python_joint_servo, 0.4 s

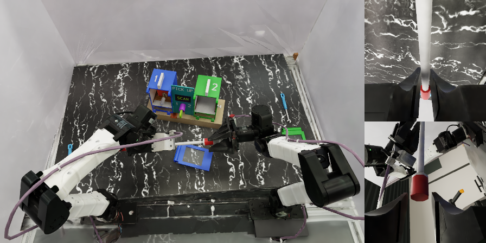R joints 16 79 26 27 -74 97, 187 -69 196, -4 99 -13, -52 -13 -84, 37. L joints -39 70 59 -62 -2 52, 201 187 151, 25 -15 -96, -97 -2 -25, 11. Camera -184 18 967, 51 1 -86, -2 -100 -3
right.servo_j([0.282, 1.384, 0.455, 0.479, -1.294, 1.692])
right.gripper.move(0.037)
left.servo_j([-0.677, 1.222, 1.029, -1.087, -0.032, 0.902])
left.gripper.move(0.011)

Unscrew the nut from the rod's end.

right.servo_j([0.297, 1.409, 0.453, 0.531, -1.237, 1.725])
right.gripper.move(0.008)
left.gripper.move(0.000)
